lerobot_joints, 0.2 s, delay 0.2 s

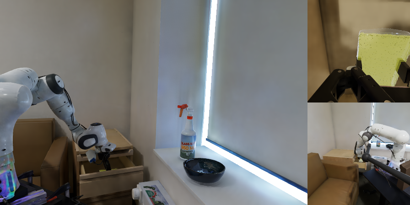R joints 34 75 -26 -90 60 164 6, 662 30 -121, 23 -11 -97, 62 79 6, 60. Camera -379 -817 498, 89 45 -11, 46 -89 3
{"j1.pos": 33.7, "j2.pos": 75.0, "j3.pos": -26.1, "j4.pos": -89.7, "j5.pos": 60.3, "j6.pos": 164.0, "j7.pos": 6.5, "grip.pos": 66}

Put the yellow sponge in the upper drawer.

{"j1.pos": 32.0, "j2.pos": 80.1, "j3.pos": -24.9, "j4.pos": -84.7, "j5.pos": 61.7, "j6.pos": 166.3, "j7.pos": 5.7, "grip.pos": 22}
